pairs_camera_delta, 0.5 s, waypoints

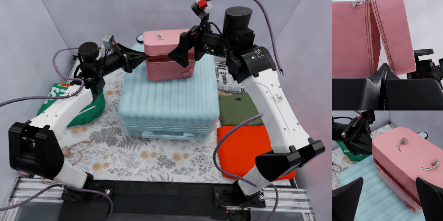R 40 -204 599, -80 -37 47, 58 -67 47, 89. L -75 -201 673, 79 -52 32, 1 -52 -86, 0. Camera 847, 1 -51 -86

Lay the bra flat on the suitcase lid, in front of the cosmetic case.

R: position x=+61 y=+32 z=-9 rotation rx=+0.6 ry=+4.4 rz=+3.8 grip=+1 | L: position x=-2 y=-38 z=-16 rotation rx=+1.4 ry=-0.9 rz=-5.0
